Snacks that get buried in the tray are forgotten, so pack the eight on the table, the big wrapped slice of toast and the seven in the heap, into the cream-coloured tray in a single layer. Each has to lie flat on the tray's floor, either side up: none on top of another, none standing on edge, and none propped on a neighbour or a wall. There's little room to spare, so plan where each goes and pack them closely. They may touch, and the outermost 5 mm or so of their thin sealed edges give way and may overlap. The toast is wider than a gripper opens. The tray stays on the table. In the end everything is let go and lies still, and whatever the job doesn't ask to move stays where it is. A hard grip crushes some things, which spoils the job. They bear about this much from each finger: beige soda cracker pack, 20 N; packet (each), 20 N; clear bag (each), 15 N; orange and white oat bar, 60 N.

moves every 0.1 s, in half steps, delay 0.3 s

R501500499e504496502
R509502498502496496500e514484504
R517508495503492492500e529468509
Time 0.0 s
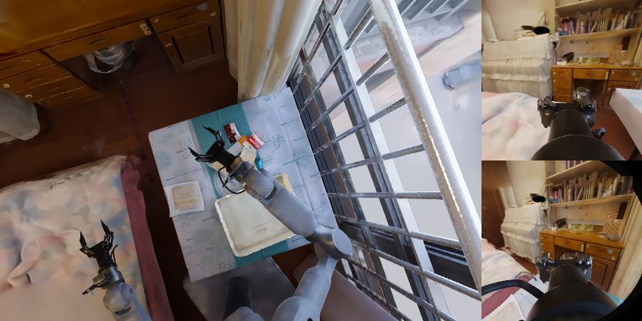C585 R456780300422528556559501581088e580783199 L351814217451525584586500550088e430811076

R526512493505488487500e542450511
R533518489505486482500e552432512
R542520486504482478500e559414514
R550520481504478475500e562396514
R560522480504478472500e559380511
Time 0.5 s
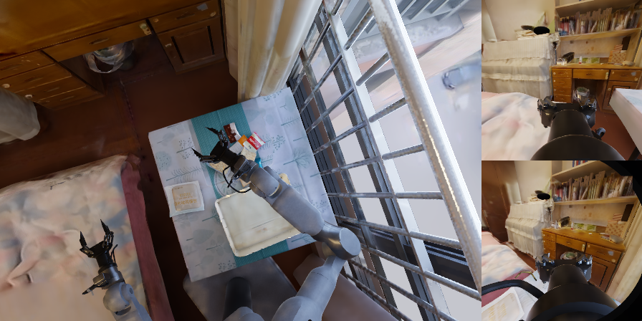C585 R460781299420531552553495585088e587775201 L351814217451525584586500550088e430811076

R568524474503476468500e553366508
R575524467502474463500e542354505
R581518464500474462500e528342501
R585514460496474460500e513336499
R593508459495474456500e495336494
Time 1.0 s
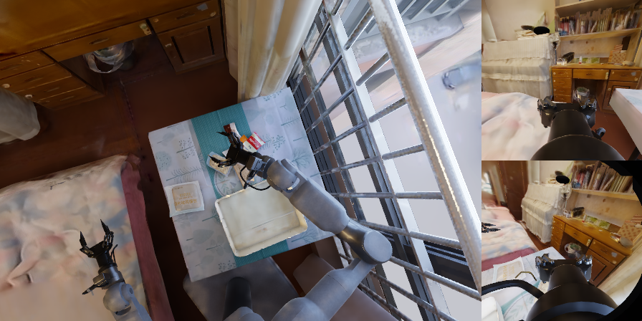C585 R474784293421549536531481593088e600745204 L351814217451525584586500550088e430811076

R595500459495474456500e478338488
R593490456494476457500e461340484
R594484455491478457500e447346480
R590476456491480457500e433358477
R584470459492482459500e423374475
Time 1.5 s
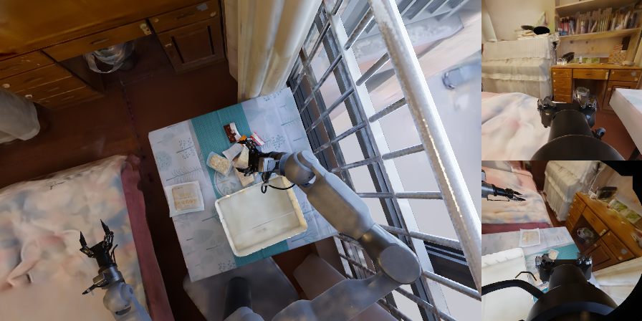C585 R496785282438576517499478598088e600704202 L351814217451525584586500550088e430811076

R574464460492484461500e421390475
R564462463490486463500e418406475
R554462467492488467500e420422478
R545466472494490473500e429438478
R538470476494494478500e441454480
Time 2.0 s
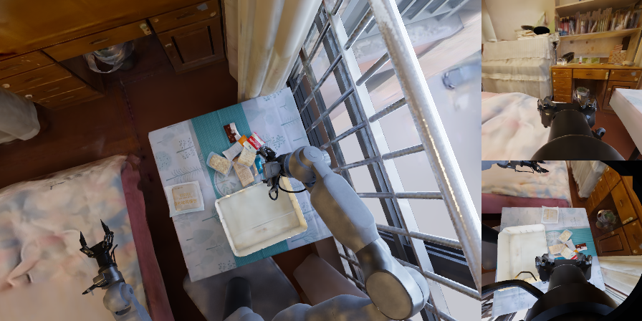C585 R517777270468595501476491597088e584671196 L351814217451525584586500550088e430811076

R525478483495496483500e455468487
R515488492496498490500e472482493
R507496496e490494498
hold
hold
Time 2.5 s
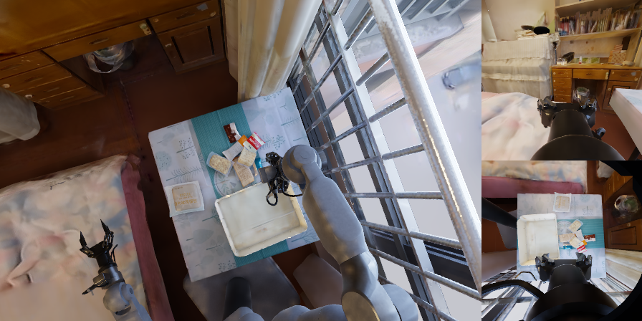C585 R526769264487599494468501595088e569657191 L351814217451525584586500550088e429811076

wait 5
Le477490486
Le450478472
Le438472467
Le436468471
Le432462470
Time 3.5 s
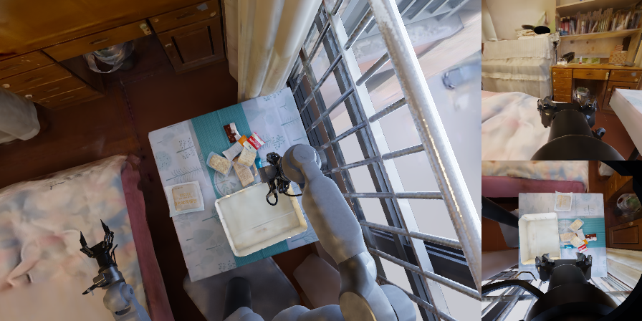C585 R526768264488599493468502595088e568657191 L351814217451525584586499551088e427809074

L499504496e425454468
L499506496e422448471
L497508494e421444475
L497508494e420440478
L495510491e420436481
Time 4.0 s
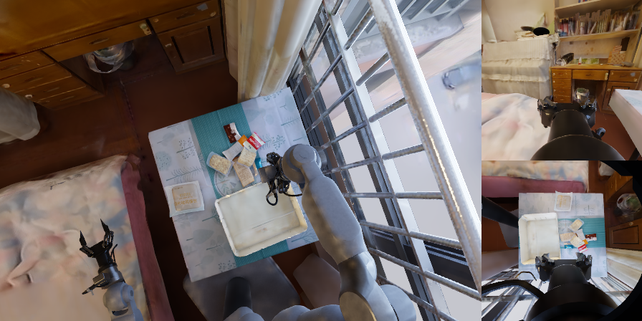C585 R526768264488599493468502595088e568657191 L351813218452525584587500550088e414803069

L495510491e423432484
L493510490e425430489
L492510488e427428494
L489508488e429424497
L489508488e432422502
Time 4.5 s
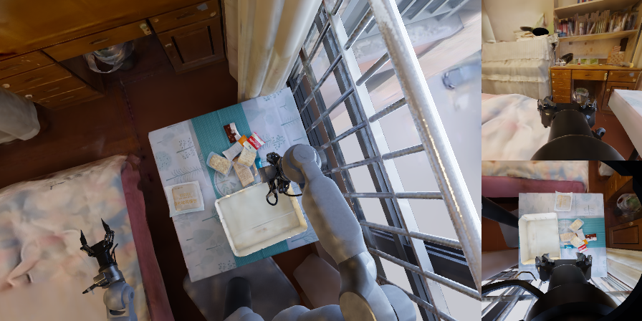C585 R526768264488599493468502595088e568657191 L352813219452524584587500549088e399792066

L489508488e436422507
L488510487
L488508487
L489508488
L492504491
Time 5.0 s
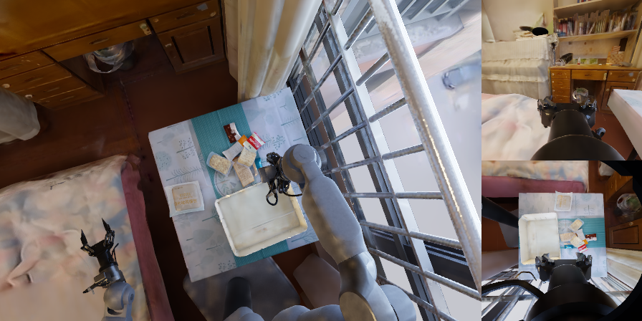C585 R526768264488599493468502595088e568657191 L352813219453525585587500549088e387780066

L495502494
L496500496
hold
hold
hold
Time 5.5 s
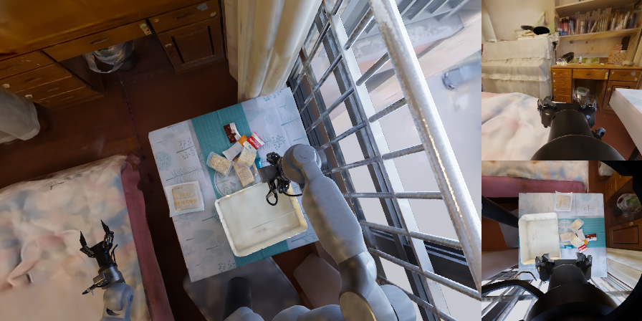C585 R526768264488599493468502595088e568657191 L351814217452525584587500550088e385776066

hold
L511502501504498486460
L521502502508494474460
L542500502510494469468
L563504504511494468487
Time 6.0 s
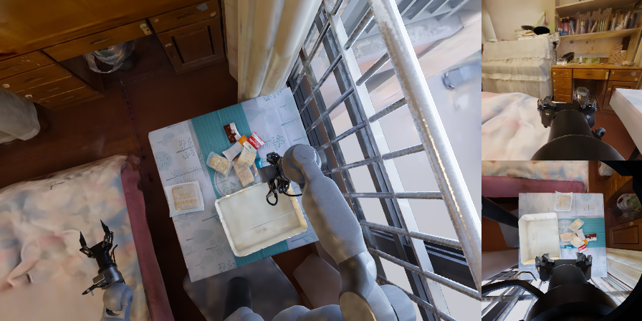C585 R526768264488599493468502595088e568657191 L351814217452526584586498551083e385776066

L575504505510494469495
L580506505508496474500
L566502505508498479500
L568506503507498478500
L569506502507496475500
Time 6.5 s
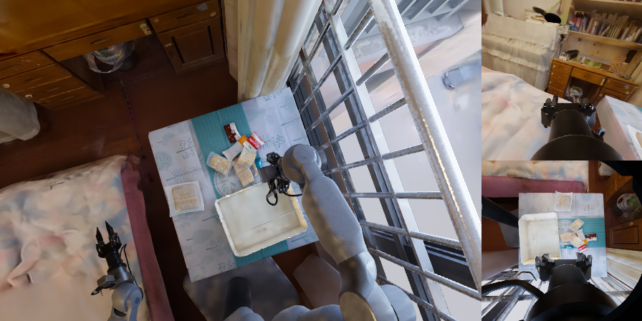C585 R526768264488599493468502595088e568657191 L363815217454532583579472555046e388780066

L569504505507496478500
L568504503508496479500
L573504504508496476500
L566506502505498479500
L568504503507496478500
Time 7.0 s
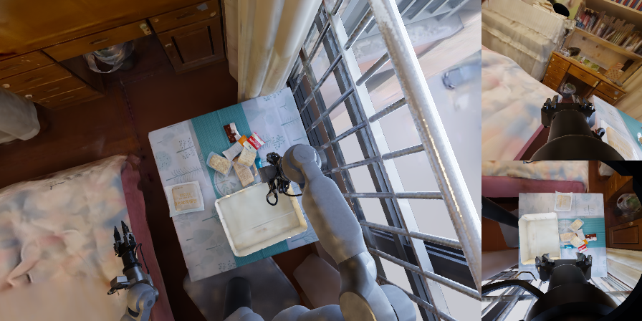C585 R526768264488599493468502595088e568657191 L379815218457535583570454555045e393786067

L571506503507494475500
L571506503507498478500
L566504502507498478500
L572508502507496475500
L568506503505496479500
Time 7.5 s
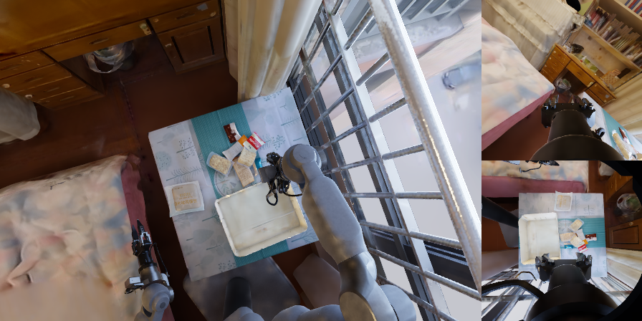C585 R526768264488599493468502595088e568657191 L395817219461538584557438554045e400793069

L569508502505496479500
L574506501508496476500
L569506502507498478500
L569508502507498478500
L572506502507496475500
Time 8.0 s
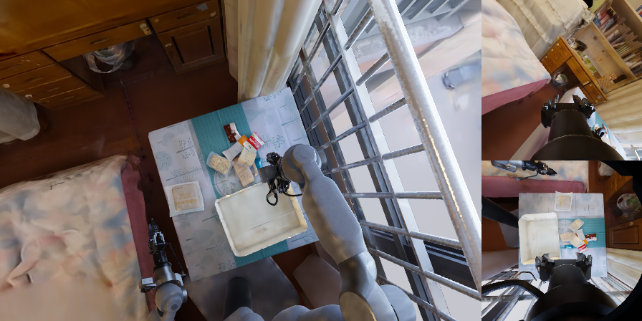C585 R526768264488599493468502595088e568657191 L411818219465540585541425552045e408800071

L569508502505496479500
L566506502505496479500
L574508501507496475500
L568506500507496478500
L566514505507496475500
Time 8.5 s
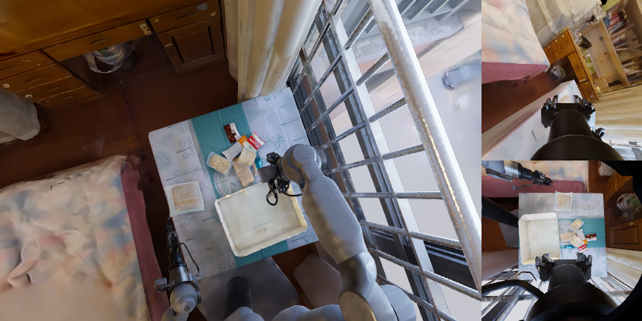C585 R526768264488599493468502595088e568657191 L427819220470541586524416548045e418806073

L562518509507496472500
L542520505504496480500
L524524508505496482500e547512490
L519530515507496478500e549510488
L512534511502496479500
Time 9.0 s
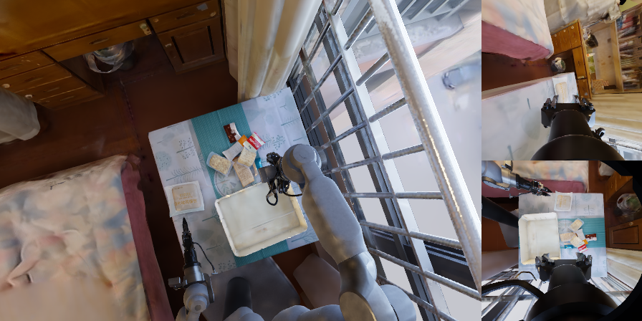C585 R526768264488599493468502595088e568657191 L442821221475541588504410543045e430810073

L504528510502496490500
L498522510
L500524508
L498518507
L501516507
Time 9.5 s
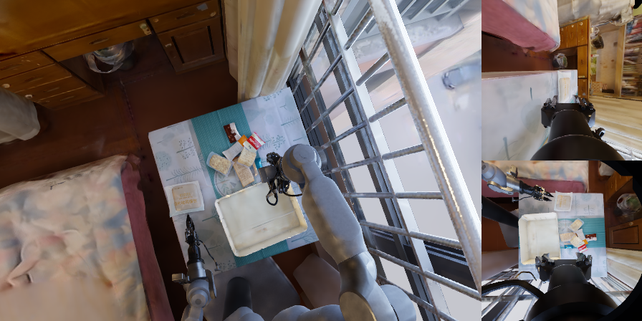C585 R526768264488599493468502595088e568657191 L446826224479540589491408539045e437812071

L500514508
L500514508
L498510507
L498504504
hold
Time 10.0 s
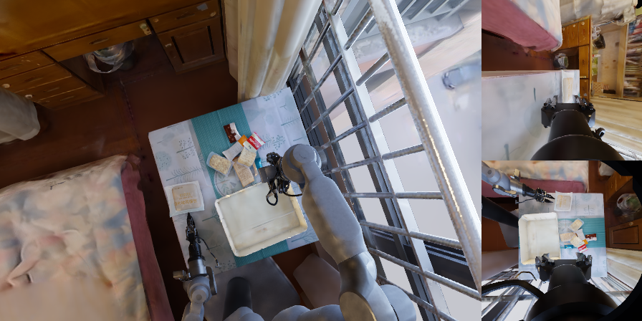C585 R526768264488599493468502595088e568657191 L446831225478541589490409539045e438812072

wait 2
L501502504
L498508507
L497510506
L496512504
L500500500
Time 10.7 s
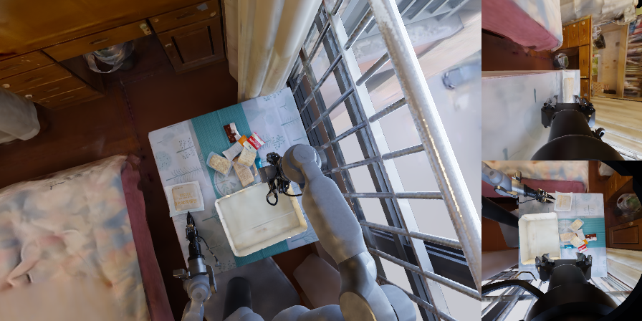C585 R526768264488599493468502595088e568657191 L445832226478540589490409539045e439812073

L500500500500500500500
hold
hold
hold
hold
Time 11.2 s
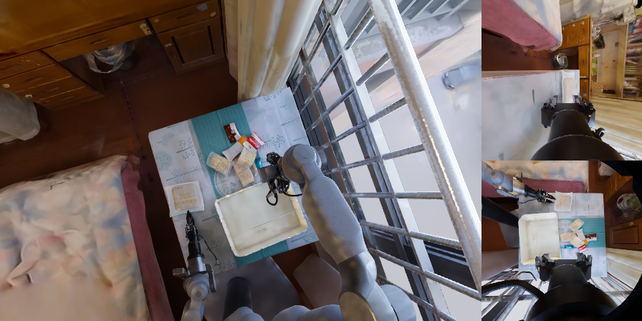C585 R526768264488599493468502595088e568657191 L445832227478540589490408538045e439813074

L498502504
L498502510
L495500521
L492500526
L490500528e481500533
L490500528497500500500e477498534
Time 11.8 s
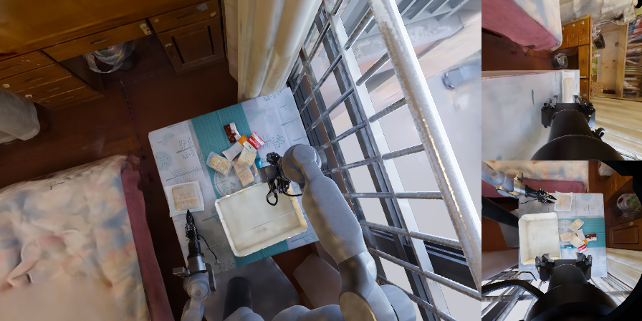C585 R526768264488599493468502595088e568657191 L445832229478540589490408538045e438813075

L490500528
L491500529
L493500525
L493500520
L495500510500500500495e480496513
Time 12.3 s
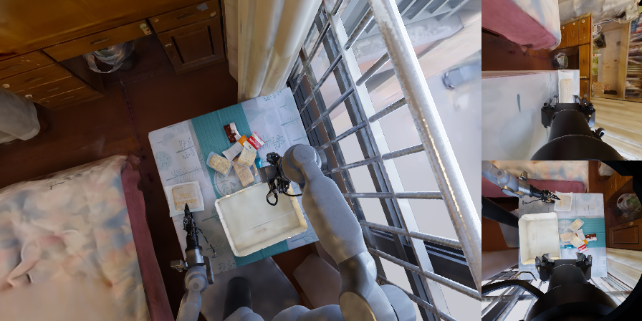C585 R526768264488599493468502595088e568657191 L443832235478541589490409540044e436813082

L498500504500500500495e478494509
L497498500499500501493
L500498500500500500493
L499496501501500501493
L499498501501500501493
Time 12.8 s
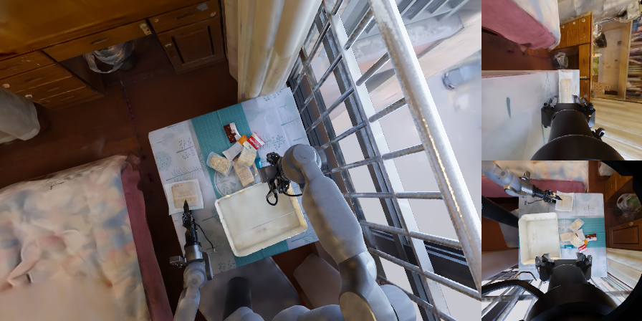C585 R526768264488599493468502595088e568657191 L442833238478541588490409540040e434812085

L500500500500500500493
L500498500500500500493
L500498500500500500493
L499498501500500500493
L500500500500500500493
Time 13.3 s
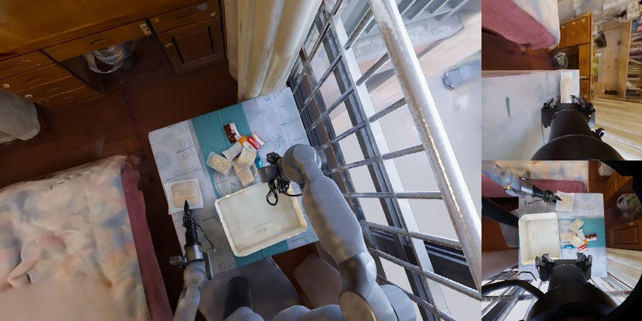C585 R526768264488599493468502595088e568657191 L442833238478541589490409540029e433812086

L500500500500500500493
L500500500500500500493
L500500500500500500493
L500494500500500500493
L500488500500500500493
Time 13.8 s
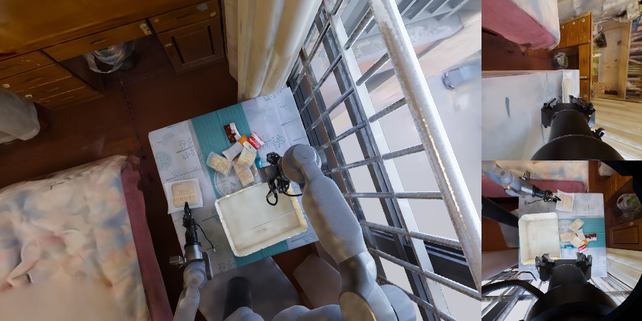C585 R526768264488599493468502595088e568657191 L442832238478541589490409540018e433812086

L501468501500502500494
L503454500500504500495
L507430502501510501500
L513420502501514501500
L518406502500520500506
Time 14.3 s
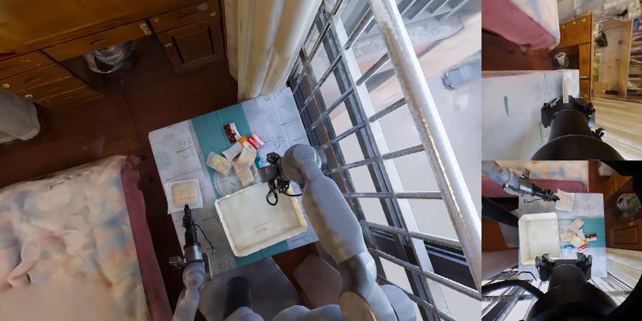C585 R526768264488599493468502595088e568657191 L442829238479542588490409541014e431812086

L526406498500526500500e435474527
L531414499501530501500e431470525
L541432495500532503500
L556452493499534501500
L561466490499536501500
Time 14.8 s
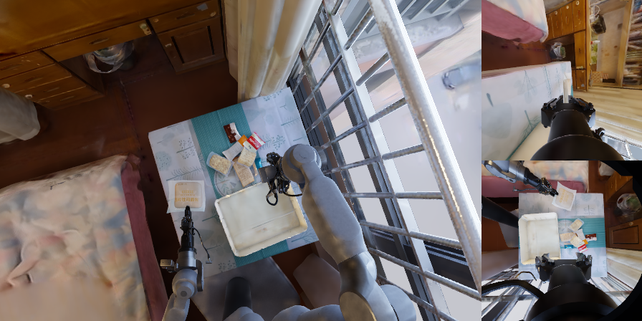C585 R526768264488599493468502595088e568657191 L448811237495544590497410544013e422808091

L566478489499538501500
L566482489499536501500e463476525
L537490496499522501500e471480521
L541494495497520503500
L560496489497526503500
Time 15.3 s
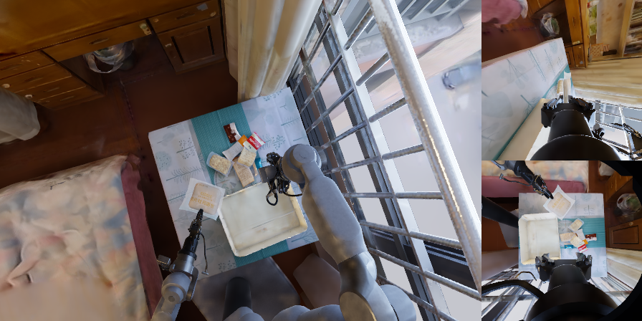C585 R526768264488599493468502595088e568657191 L464802235524546585512411545013e412803095

L560492492499524501500
L557496491499522501500
L567498491499524501500
L571498489499522501500e491486535
L571498489499522501500e490482539
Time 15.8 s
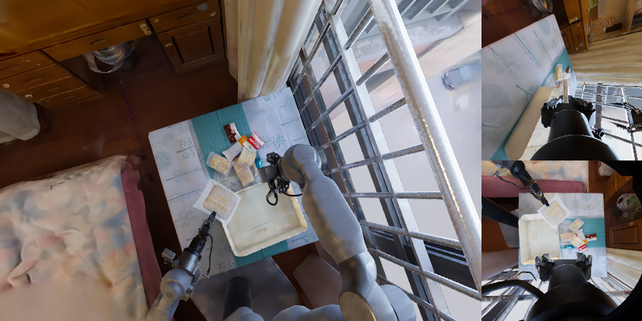C585 R526768264488599493468502595088e568657191 L477801232540549577522413543013e408800101

L573498488499524501500
L571498489499524501500
L571498489499524501500
L573498488499524501500e498478551
L571500489499524501500e493472552
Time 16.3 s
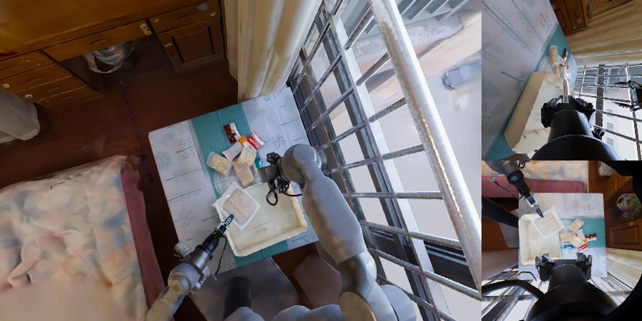C585 R526768264488599493468502595088e568657191 L495801229555550567532414539013e407797110

L570504488498524504500
L573506488498524504500
L566506489500522503500
L557522491499520501500e499476541
L559536490499522501500e498474540
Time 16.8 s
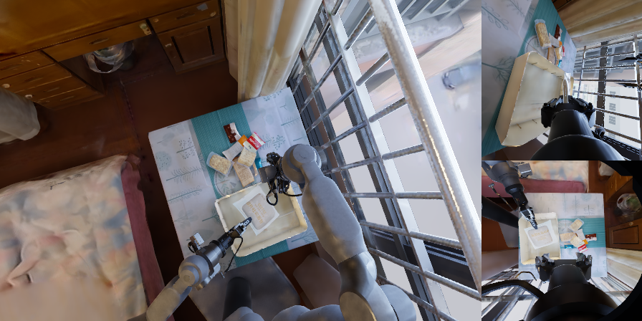C585 R526768264488599493468502595088e568657191 L511801226566552554540415534013e408793120

L537532493500514503500
L529538496499510501500
L526546496499510501500e501490516
L524550494499510501500e499486517
L511530498500506503500
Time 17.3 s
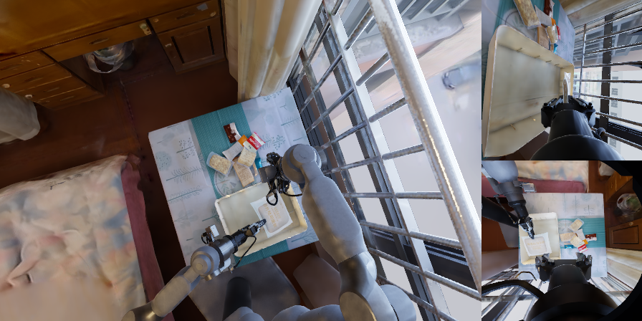C585 R526768264488599493468502595088e568657191 L526807223574554541547416526013e410789129

L510524499500506503500
L514520498500506500500
L513524499e495486513
L511520498500504500500e492482515
L506518497
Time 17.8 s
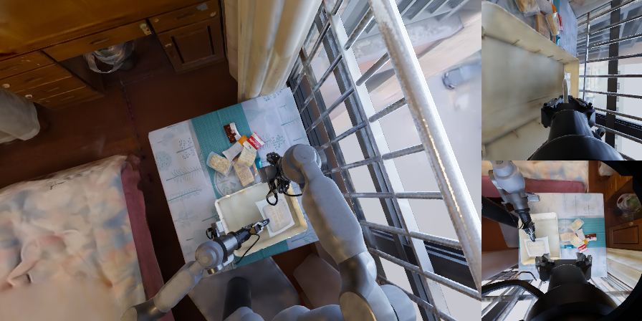C585 R526768264488599493468502595088e568657191 L529815222575555537549416524013e410788132

L504512499
L509510498500504500500
L510512496e496486514
L510514499e495484515
L503510500
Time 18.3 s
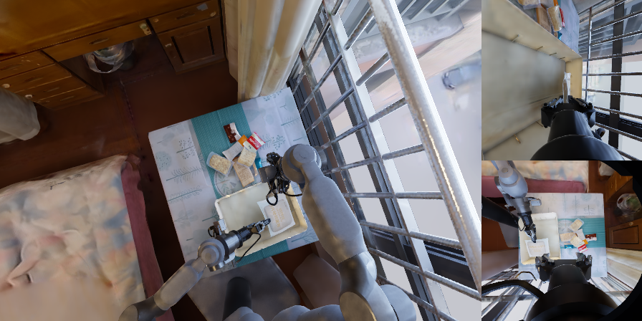C585 R526768264488599493468502595088e568657191 L531820222576555535550416523013e410786134

L503504500
hold
hold
L504498502
L504498502
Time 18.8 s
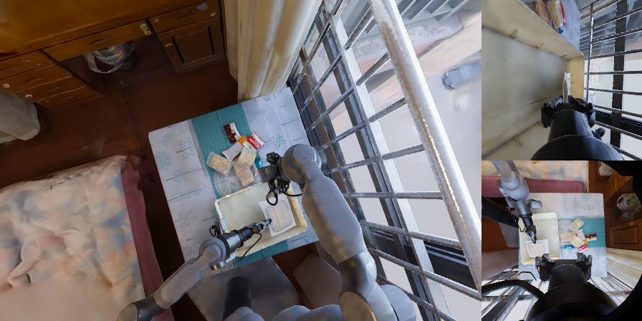C585 R526768264488599493468502595088e568657191 L532823222577555534550416522013e409784135

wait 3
L509506495
L515510489
L522514483
L524514481500498500500
L519514485499498499514
L515514489499500499509
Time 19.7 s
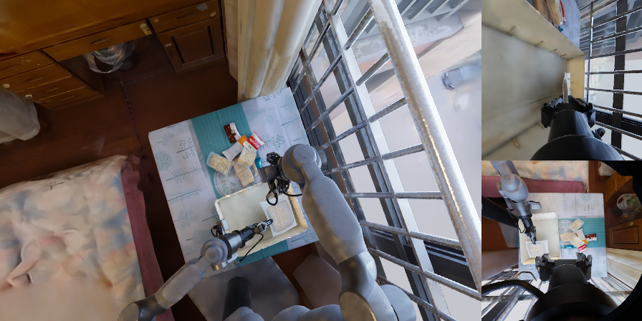C585 R526768264488599493468502595088e568657191 L534824221576555534550416522013e410785135

L509514498500500500516
L510514499500500500510e503496506
L510514499500500500515e504496507
L507516499499500501510
L507516499499500501512
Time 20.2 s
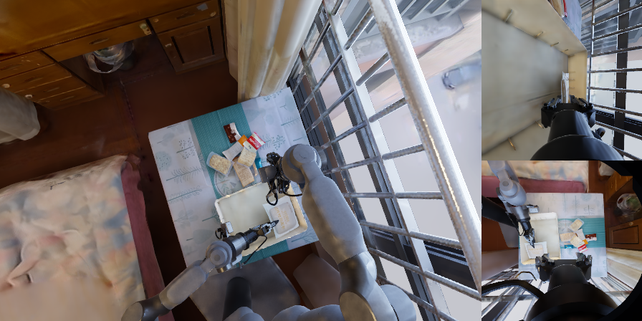C585 R526768264488599493468502595088e568657191 L538827219576555535550416523028e412787135

L509516498500500500508
L506516497499500499505
L503514497
L496508496
L491504490
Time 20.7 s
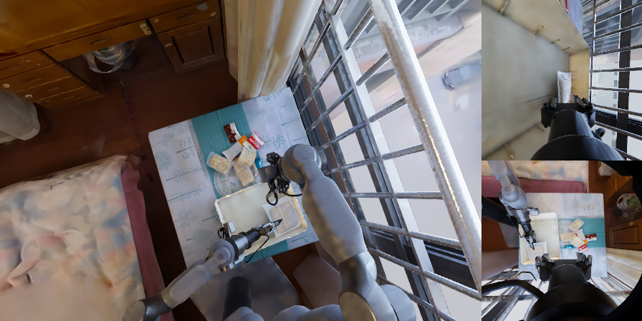C585 R526768264488599493468502595088e568657191 L540830220576555535550416523045e413787136

L475504485
L467504481
L461498481
L461492481
L458472481
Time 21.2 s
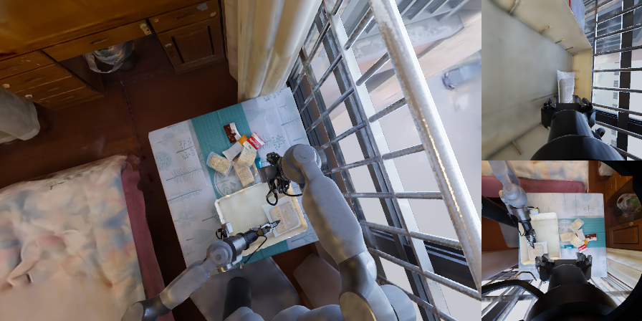C585 R526768264488599493468502595088e568657191 L538831218576555535550416523046e412787134

L457454480
L457426482
L457412482
L460402485
L460404485
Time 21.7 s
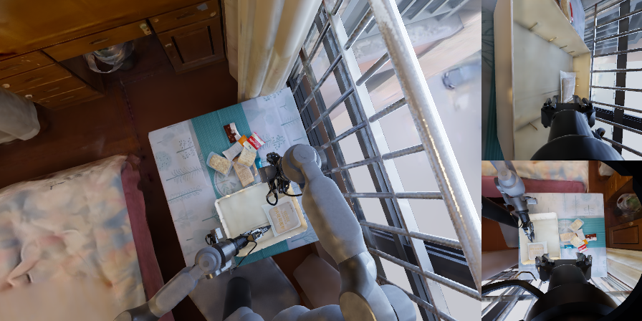C585 R526768264488599493468502595088e568657191 L527825213576555534549416524046e402784128

L471426489
L478448493
L489476494
L493492498e502508493
Le506512495
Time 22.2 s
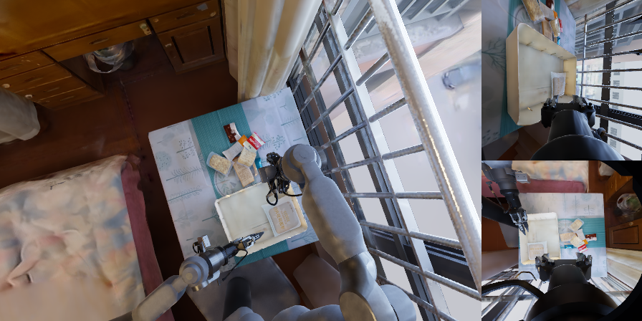C585 R526768264488599493468502595088e568657191 L518805210576555534549416523046e393776126

hold
hold
hold
hold
hold
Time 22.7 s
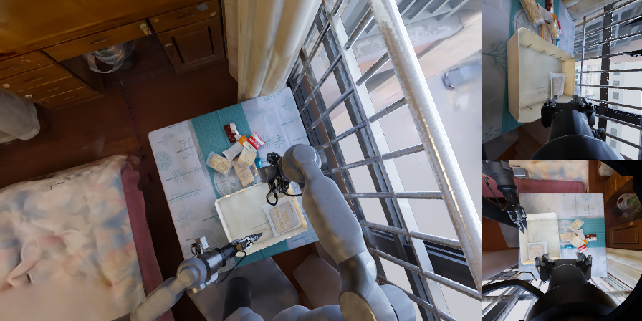C585 R526768264488599493468502595088e568657191 L517803209576555535549416523046e393776125

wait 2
R491510502501504499493 L489500499500498500500
R483520505501508499493 L476500497500496500500
R467538505500514497495 L455498495501490499500
R458550511500518497500 L439496493503486497500
R471538504500512497500 L456498494501490499500e487514450
R473538506500512497500 L456498494500492497500e491516449
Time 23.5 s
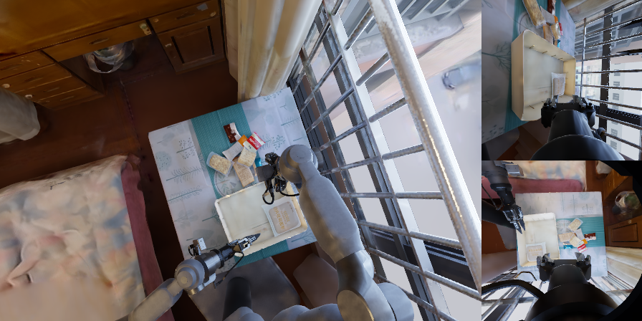C585 R524771265489599495473502596082e566657192 L514803209576555536549416524046e391776122

R460546512500518497500 L447496492502488496500
R454558512499520496500 L428500492500484497500
R473534509500512497500 L459498491500492497500
R473534509500512497500 L459498494501492499500
R461544514500518497500 L447496492503488497500
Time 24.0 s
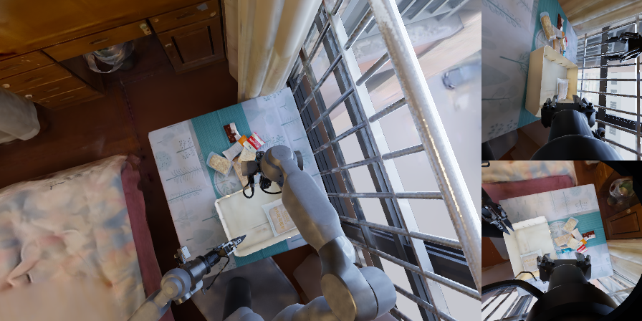C585 R515783268490599497488502599082e559660200 L500802207572553545545415528046e386778108

R454558512499520496500 L427498491503484497500e487498426
R471534510500512497500 L456500494500490497500e497506452
R473534509500510497500e451510520 L458498492500492497500
R461544517500518497500e432514526 L445496490500488497500
R458560514499520493500 L427500491501484499500
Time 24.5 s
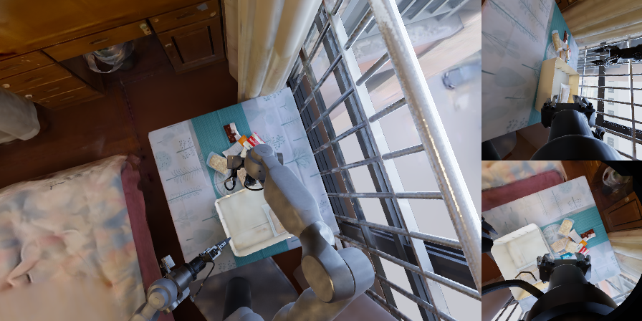C585 R507794270492600498503502600082e550664208 L487802205569551552540414530046e382776094

R474536510500512497500 L458498495501492499500
R471534510500510497500 L456500494501492499500
R462546515500518497500e423522519 L444498492503488497500e498490445
R453558513499520496500e401530519 L428502489501484499500e499484433
R480536513500512494500 L458498492500490497500
